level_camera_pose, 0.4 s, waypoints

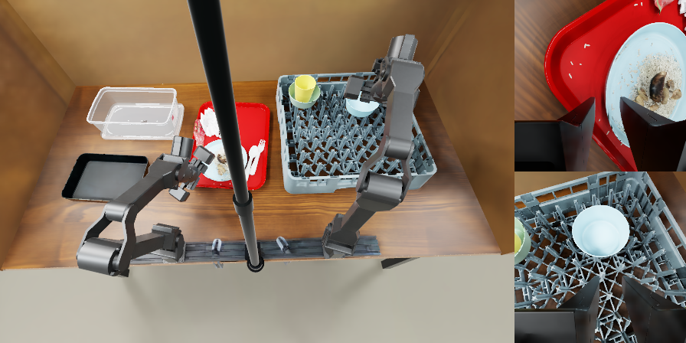R 344 592 578, 18 82 54, 95 0 -31, 20. L -215 797 432, 12 89 45, 57 -43 70, 22. Camera 859, -2 87 48, 100 2 0
R586648395518582554595500469020 L446699358512589545557457570022

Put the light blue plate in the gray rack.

L449709361513589544557457570022
